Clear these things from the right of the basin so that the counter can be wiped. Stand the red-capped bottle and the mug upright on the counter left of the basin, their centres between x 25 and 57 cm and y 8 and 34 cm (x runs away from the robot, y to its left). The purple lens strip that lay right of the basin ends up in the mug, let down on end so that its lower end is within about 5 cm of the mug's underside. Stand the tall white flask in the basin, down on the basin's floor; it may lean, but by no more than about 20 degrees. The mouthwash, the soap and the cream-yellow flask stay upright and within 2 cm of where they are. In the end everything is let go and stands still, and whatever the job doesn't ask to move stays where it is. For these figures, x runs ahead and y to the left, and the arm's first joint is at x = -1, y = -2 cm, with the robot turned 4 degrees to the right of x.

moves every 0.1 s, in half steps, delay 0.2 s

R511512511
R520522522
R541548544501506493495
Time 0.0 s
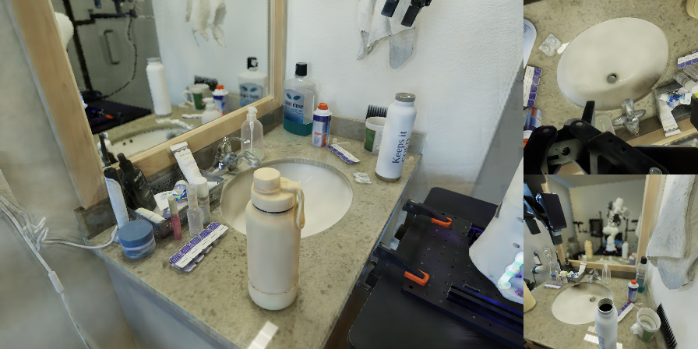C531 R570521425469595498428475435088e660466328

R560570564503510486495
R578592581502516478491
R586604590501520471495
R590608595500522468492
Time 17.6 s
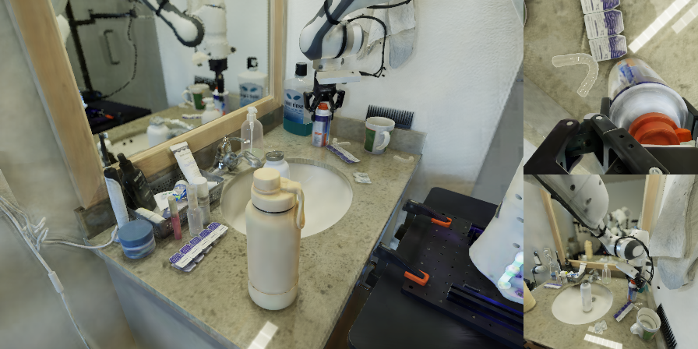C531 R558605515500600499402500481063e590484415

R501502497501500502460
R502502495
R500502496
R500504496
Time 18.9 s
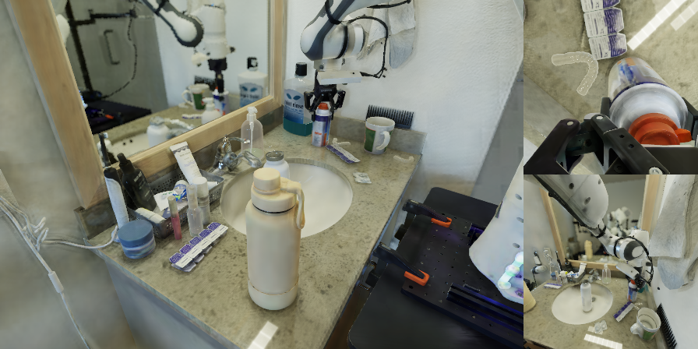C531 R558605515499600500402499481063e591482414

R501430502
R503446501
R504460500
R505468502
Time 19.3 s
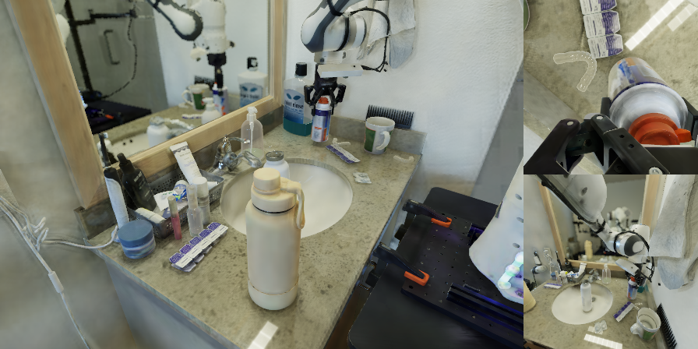C531 R557599514498600500402498481063e592480413

R505470502
R504470505
R504470505
R505478507
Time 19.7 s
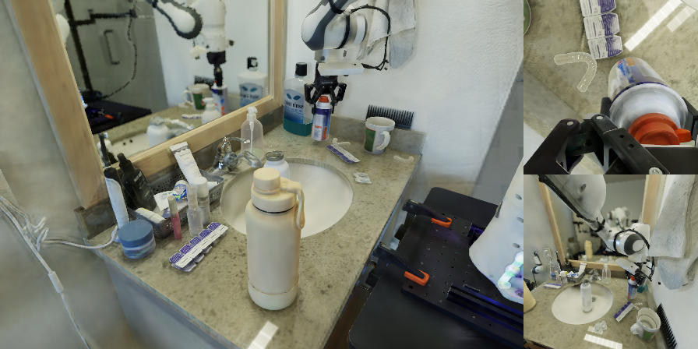C531 R557599514498600499402498481063e592480412

R505486507
R502498506
R500504504
R497506503
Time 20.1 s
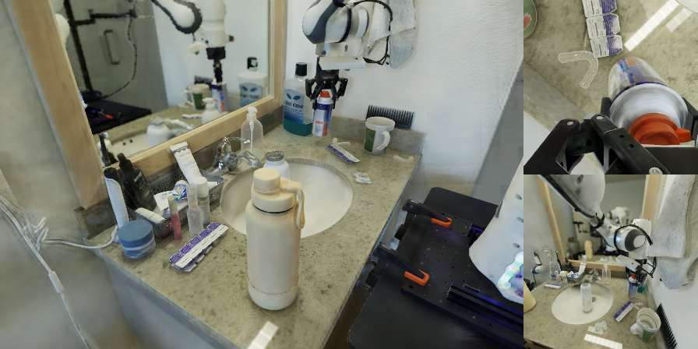C531 R558595514498600499402498481063e593478411

R497506503
R497506503
R498506505
R498506505
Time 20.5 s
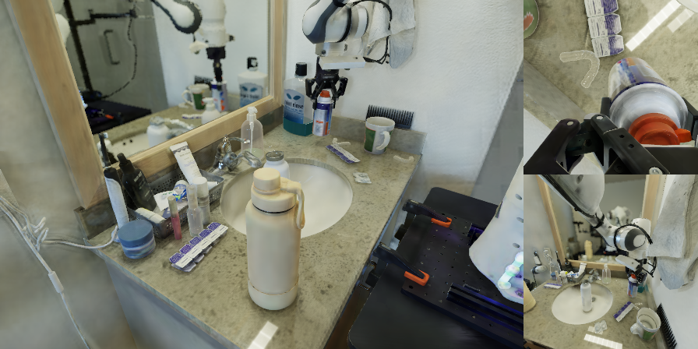C531 R558594514499600500402499480063e592478411

R500504504
R500502504
hold
hold
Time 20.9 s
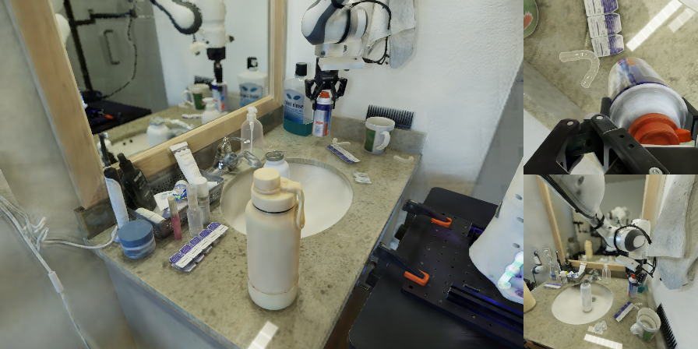C531 R558595514500600500402499481063e592479411

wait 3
R496494478
R494488459
R487482415
R484476375
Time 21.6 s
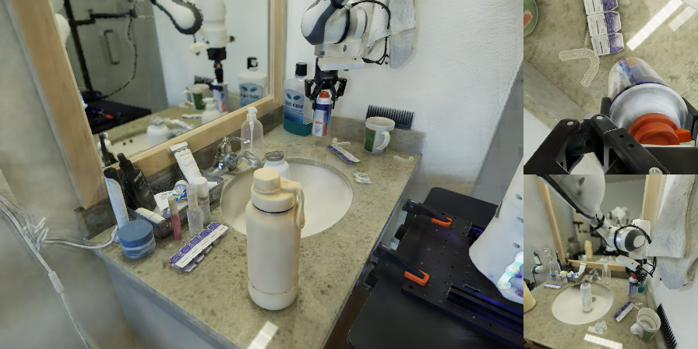C531 R557595515500600500402500481063e592478411

R483472339
R484470315
R489472300
R493476294
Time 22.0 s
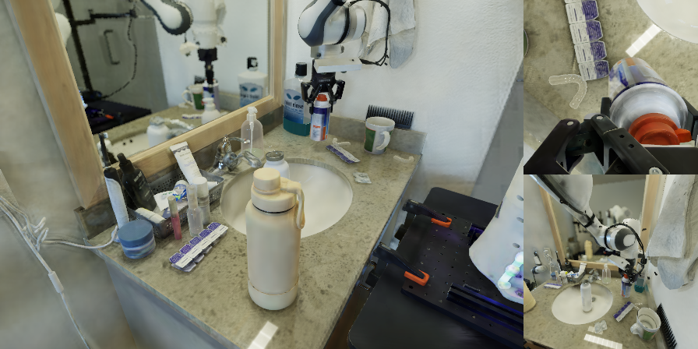C531 R552594498501600499402501481063e593471402

R496482292
R497486294
R498492296
R497496299504500505490
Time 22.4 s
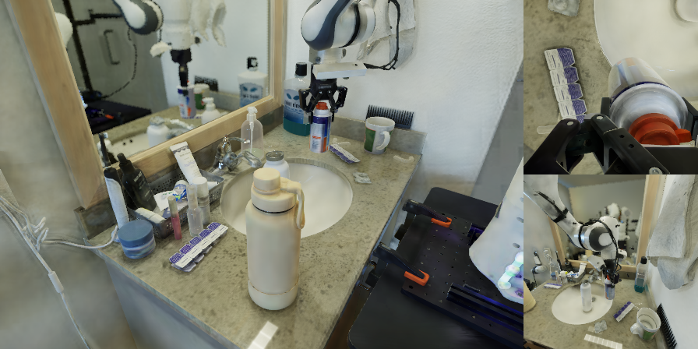C531 R549593471502600498402502481063e597461388

R497498301504498505490
R499500304504498505490
R500498306505500507490
R500498308505500507490
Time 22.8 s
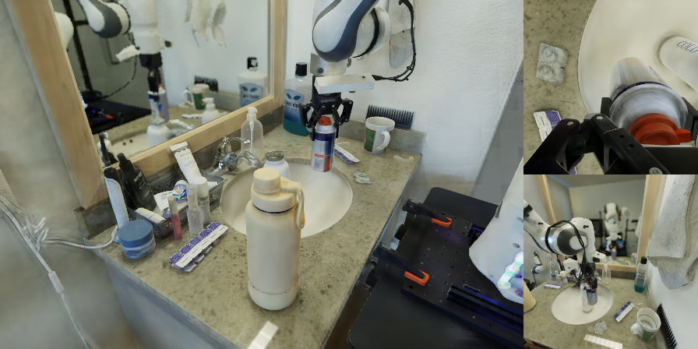C531 R546594444503600498402503481063e604455376

R501494310505500507490
R502490312505500507490
R502486316505500507490
R502484318505500507490
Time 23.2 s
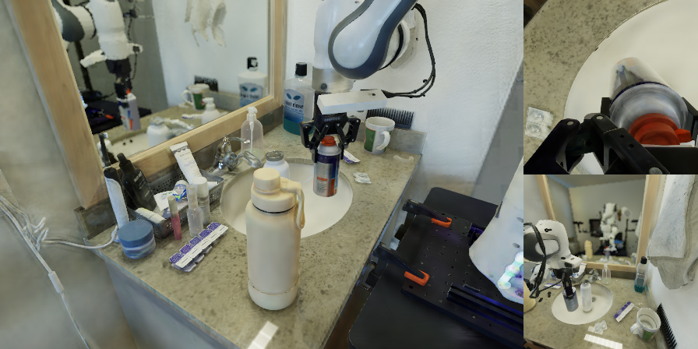C531 R544596416503600498402503481063e611452365

R499484321504500509490
R498488324504502509490
R501500351503502507490
R505512377503502507490
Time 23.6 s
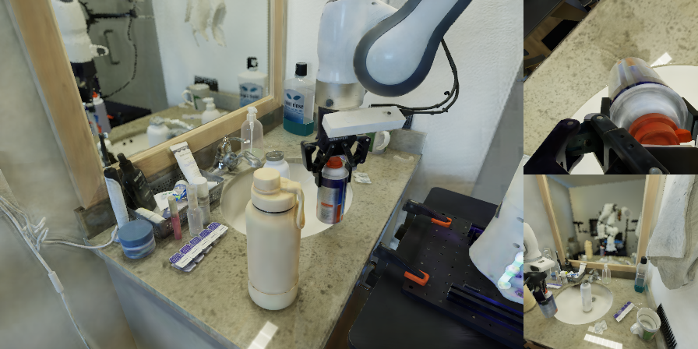C531 R541595389503600499402503480063e618450357

R507530426501502508490
R508544462500504506490
R510546487500504504490
R509546496
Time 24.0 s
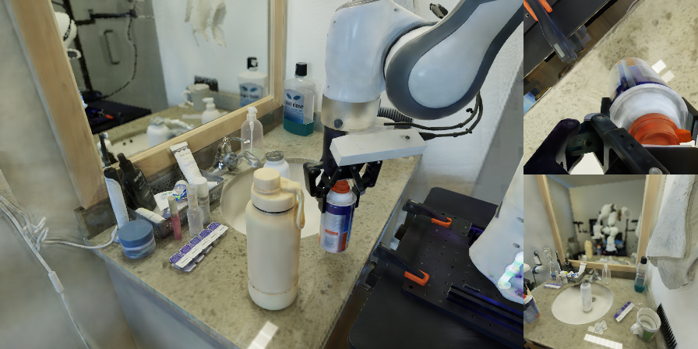C531 R540597373502600501402502479063e620451353

R506540498
R504534500
R505524502
R505514507
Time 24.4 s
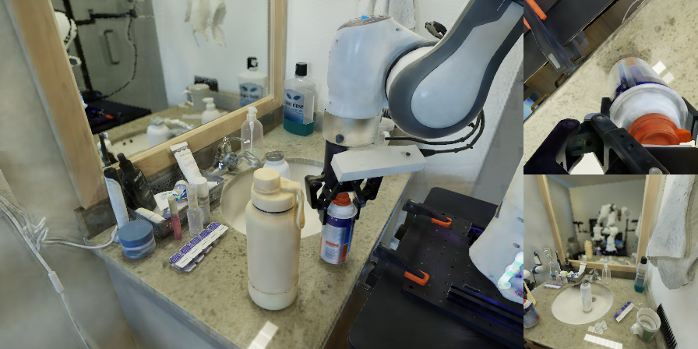C531 R541603372502600500402501480063e615451355

R505506507
R503502507
R503500507502500506525
R503500507502500506525
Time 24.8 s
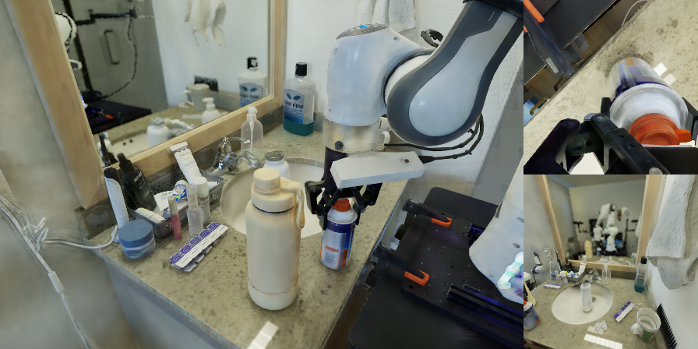C531 R541605372502600499402502481063e612451356

R507502506501500504525
R510502504501500502519
R512502502500500500509
R509500501
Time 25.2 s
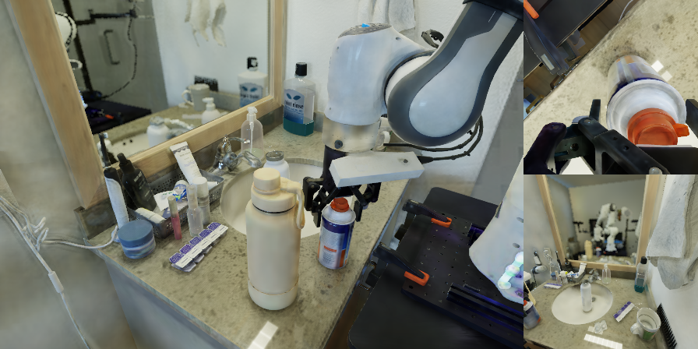C531 R540605373500600500402500481087e612451356

R506498500
hold
hold
hold
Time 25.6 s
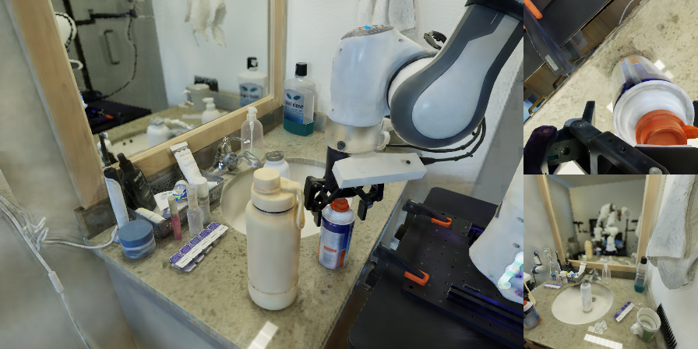C531 R541605373500600500402500481088e612451356

hold
hold
hold
hold
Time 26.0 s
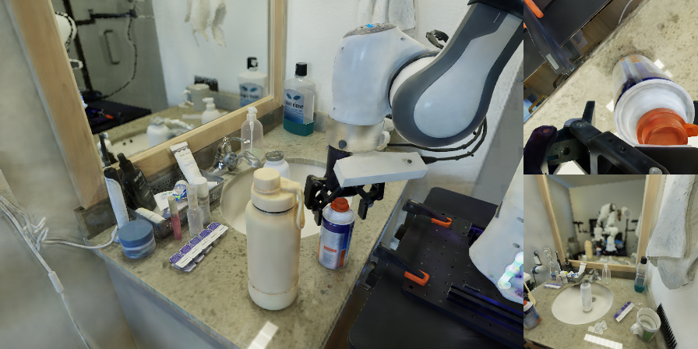C531 R541605373499600500402500481088e613451356

hold
hold
R499482498
R497460497
R497428497
